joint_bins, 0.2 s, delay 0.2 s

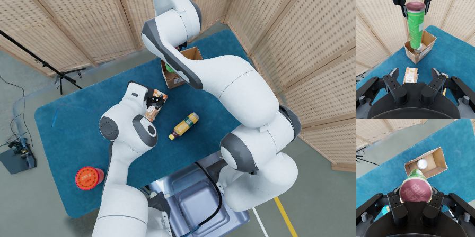R joints -4 22 9 -80 -3 101 -11, 672 -217 360, 0 0 -100, -49 -87 0, 64. L joints -7 -6 -22 -133 -47 160 14, 537 -56 330, 41 -49 -77, -76 -65 0, 85. Camera 251 -37 1101, 17 -9 -98, -45 -89 0

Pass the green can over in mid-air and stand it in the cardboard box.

128 129 128 117 128 140 128 75 128 128 128 128 128 128 128 255
